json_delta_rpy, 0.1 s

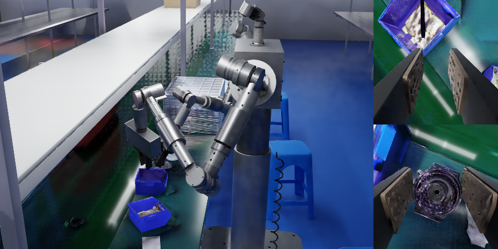R 349 92 64, 44 22 -87, 41 -91 -2, 43. L 348 305 153, 0 -32 -95, -76 61 -21, 23. Camera -7 1768 854, 13 -93 -34, -99 -14 0

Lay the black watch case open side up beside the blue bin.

{"right": {"position": {"x": -1.2, "y": 1.1, "z": -0.1}, "rotation": {"roll": 0.1, "pitch": 0.2, "yaw": 0.1}, "grip": 0.40}, "left": {"grip": 0.28}}
